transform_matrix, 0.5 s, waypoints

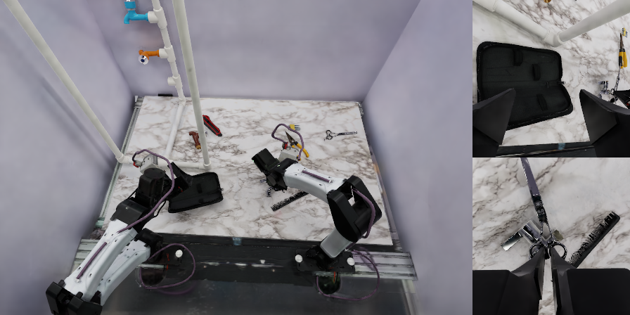R 282 -149 66, 53 -26 -81, -39 -92 4, 10. L 221 220 155, 81 -13 -57, 25 -80 54, 88. Camera -182 -9 999, 52 3 -85, 4 -100 -1
right matrix: 0.755 -0.388 0.529 0.282 -0.292 -0.921 -0.259 -0.149 0.587 0.041 -0.809 0.066; gripper: 0.010
left matrix: 0.525 0.247 0.815 0.221 0.581 -0.803 -0.131 0.220 0.622 0.542 -0.565 0.155; gripper: 0.088

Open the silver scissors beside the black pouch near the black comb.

right matrix: 0.722 -0.406 0.561 0.268 -0.320 -0.914 -0.250 -0.210 0.614 0.002 -0.789 0.070; gripper: 0.000
left matrix: 0.524 0.247 0.815 0.221 0.581 -0.803 -0.131 0.220 0.622 0.542 -0.565 0.155
